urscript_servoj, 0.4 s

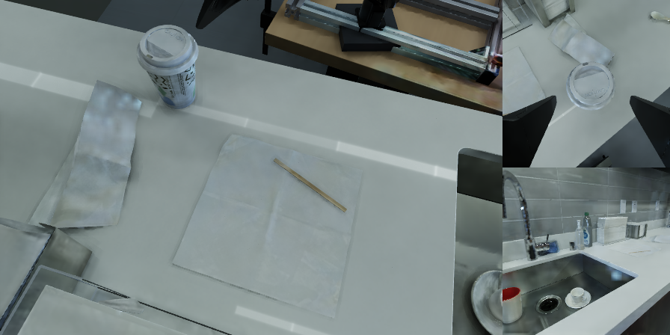R joints -54 113 128 -69 0 0, 284 -394 174, 35 -47 -81, -81 -59 0, 86. Camera 720 -320 516, -46 3 -89, 3 100 2
servoj([-0.9459, 1.9766, 2.2274, -1.1966, -0.0015, -0.0025])
rq_move(1)

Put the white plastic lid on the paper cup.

servoj([-0.9455, 1.9621, 2.2180, -1.2029, -0.0015, -0.0025])
rq_move(0)
